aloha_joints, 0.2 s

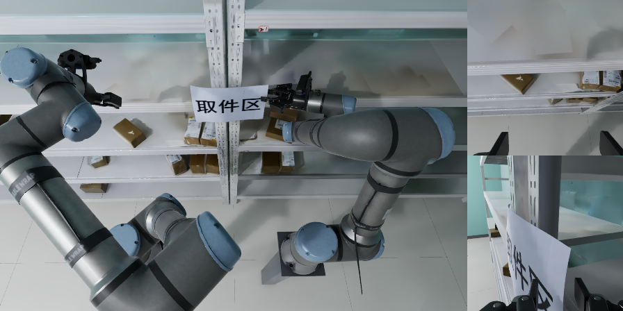R joints -88 -110 -122 26 152 -26, 538 -175 403, 38 90 -21, 92 -39 3, 39. L joints -45 -53 -110 -86 71 42, 372 354 535, 47 0 -88, -3 -100 -1, 88. Camera -166 -34 1143, 50 -2 -86, -2 -100 1
[-0.792, -0.927, -1.917, -1.509, 1.234, 0.740, 1.00, -1.530, -1.927, -2.136, 0.455, 2.657, -0.455, 0.45]

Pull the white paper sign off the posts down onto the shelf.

[-0.792, -0.927, -1.917, -1.509, 1.234, 0.740, 1.00, -1.508, -1.928, -2.135, 0.465, 2.638, -0.435, 0.00]
